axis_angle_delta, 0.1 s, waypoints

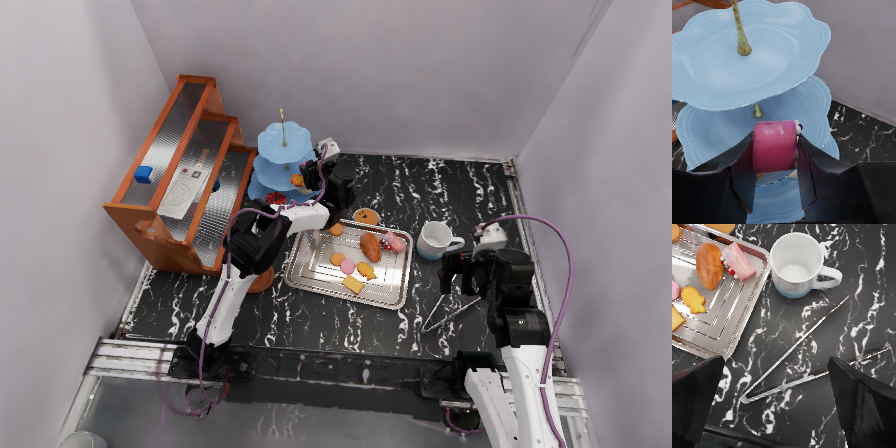R 215 -271 207, 82 18 -53, 22 -98 0, 91. L 536 124 167, 78 62 -3, 62 -78 -4, 31. Camera -198 8 973, 56 2 -83, 7 -100 2

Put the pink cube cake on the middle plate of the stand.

right position: 0.0 0.0 0.0; rotation: -0.89 -0.16 -0.43 0.2; gripper: 9.1
left position: 0.7 -0.2 -0.5; rotation: -0.31 -0.34 -0.89 1.9; gripper: 4.6
